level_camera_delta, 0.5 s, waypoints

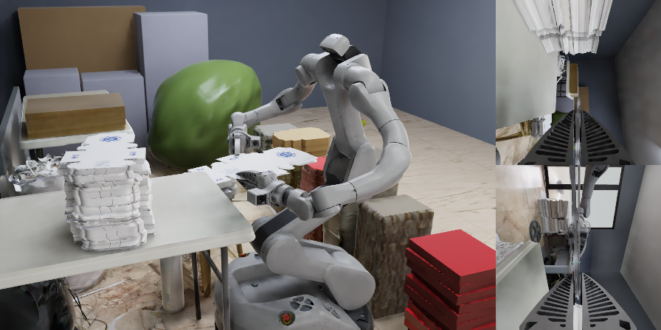R -41 641 1857, 1 0 -100, 0 -100 0, 12. L -27 640 1638, -64 1 77, -1 -100 0, 9. Camera 814, 0 34 94, 100 0 0

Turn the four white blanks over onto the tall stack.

R500500500500500500489 L501500499500500500539
